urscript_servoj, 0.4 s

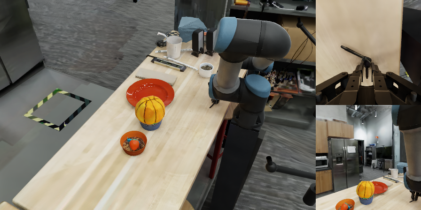R joints -259 -117 162 -114 -82 24, 182 -59 23, 6 37 -93, -97 23 3, 14. Camera -32 1098 1051, 31 -66 -68, -90 -43 0
servoj([-4.5168, -2.0472, 2.8201, -1.9811, -1.4340, 0.4119])
rq_move(214)

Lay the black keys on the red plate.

servoj([-4.4674, -2.1235, 2.7463, -1.8332, -1.4178, 0.4536])
rq_move(255)
